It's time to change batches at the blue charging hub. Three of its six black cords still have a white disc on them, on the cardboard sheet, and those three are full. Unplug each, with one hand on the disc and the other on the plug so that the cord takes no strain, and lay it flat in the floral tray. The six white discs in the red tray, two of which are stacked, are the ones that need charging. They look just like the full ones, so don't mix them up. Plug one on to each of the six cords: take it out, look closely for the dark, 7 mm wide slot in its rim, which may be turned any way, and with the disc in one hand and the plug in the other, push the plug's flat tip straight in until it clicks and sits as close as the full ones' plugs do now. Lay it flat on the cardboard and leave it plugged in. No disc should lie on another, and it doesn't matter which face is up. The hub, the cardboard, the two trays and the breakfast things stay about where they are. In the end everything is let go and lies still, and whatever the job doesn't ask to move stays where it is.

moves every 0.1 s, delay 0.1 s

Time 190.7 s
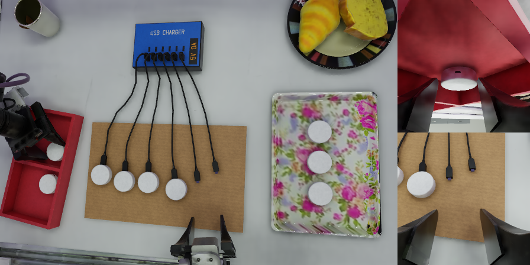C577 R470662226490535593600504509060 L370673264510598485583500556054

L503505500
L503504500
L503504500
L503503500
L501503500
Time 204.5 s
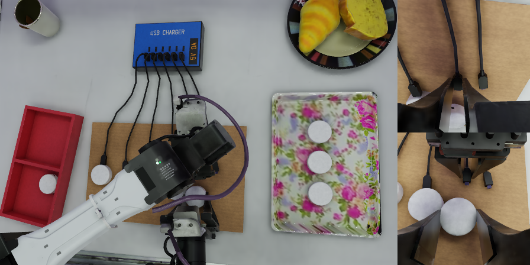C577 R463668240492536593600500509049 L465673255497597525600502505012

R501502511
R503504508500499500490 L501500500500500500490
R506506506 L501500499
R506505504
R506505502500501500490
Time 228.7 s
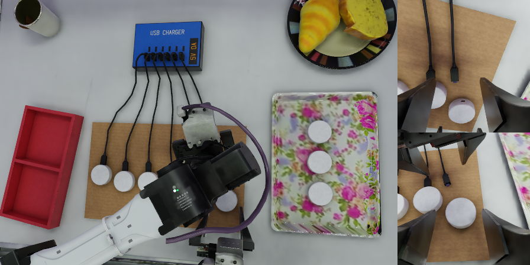C577 R480664232506522597599509492065 L474666255495590543598497520060

R504500502 L495498498
R502500501 L496498499
L498498500
L499498500
L500497500
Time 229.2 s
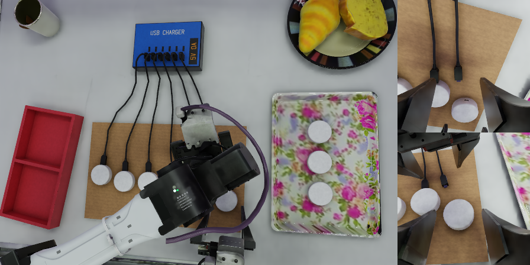C577 R481664232507522597599508491065 L473666255493591542598498520060

L500498501
L500497501
L501497501
L501498500
L501498500
L501498501
L500498501
R495499503500498500500 L501499500500500500469
R490499505501497500500 L502501500500500500469
R489502507500497499500 L503505499500500500478
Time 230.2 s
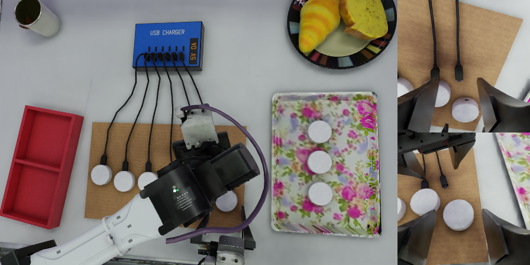C577 R480663233507522597599509491065 L473666255493591542598498520030

R490506507500496497500 L502511498
R493509507499497497500 L501517498499500502500
R493510506499497497500 L501521497498500503500
R495508503499498498500 L501522497498500503500
R496507502499498498500 L501523497498500503500
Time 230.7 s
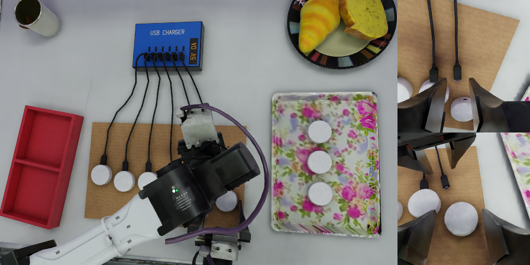C577 R479667235507523597600504492065 L473666255493591542598498520030

R497506502500498498500 L501522498498501503500
R497508502499498498500 L501521498498501503500
R498507502499498498500 L502519498499501503500
R499506501499498498500 L501519498
R500505500499499497500 L502518498
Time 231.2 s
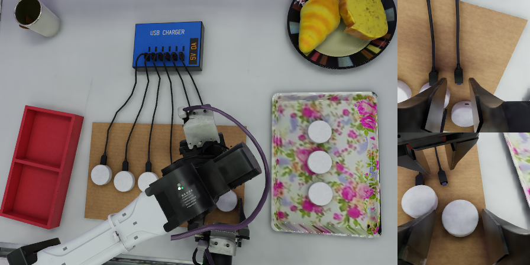C577 R479670236508524597600502491065 L473669255491591541598500520030

R501506499499499496500 L502515498
R501504499499499497500 L502515498
R500503499 L502515498
L501515497
L501515497
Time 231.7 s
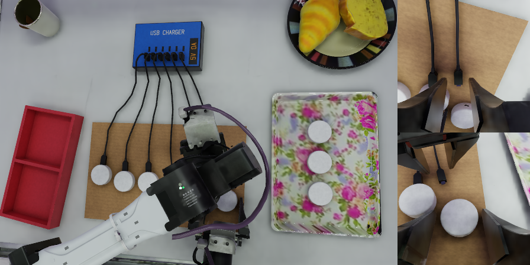C577 R480671236508524597600500491065 L473669255491591541598500521030

L501515497
L500513497498501502500
L499509497
L499504498
L499499499
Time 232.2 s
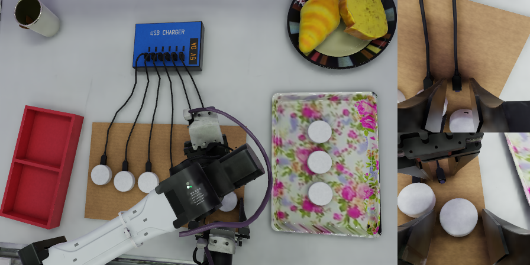C577 R480671236509525597600499492065 L473673254490591541598502520030

hold
hold
hold
hold
hold
hold
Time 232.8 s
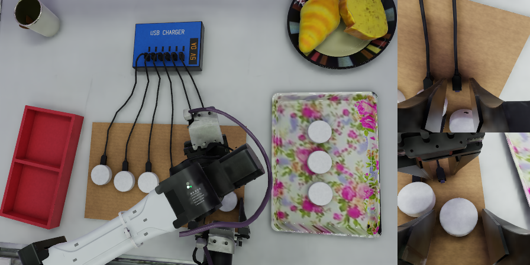C577 R480671236508525597600498492065 L473673254490591541598502520030

hold
hold
hold
R500499500500500500470 L500499499499500500470
R500499500500500500470 L500499499499500500470
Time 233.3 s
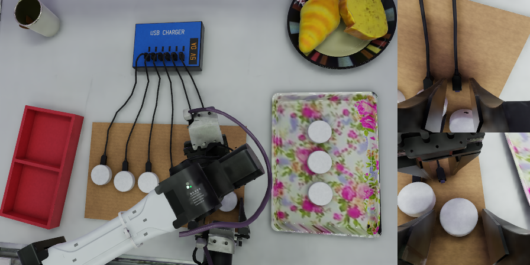C577 R480671236508525597600498492057 L474673255491591541598501520019

R500499500500500500479 L499499499499500501481
R500499500500500500488 L499499499499500501489
R500499500500500500488 L499498500500500501489
R500499500500500500488 L499498500500500500489
hold
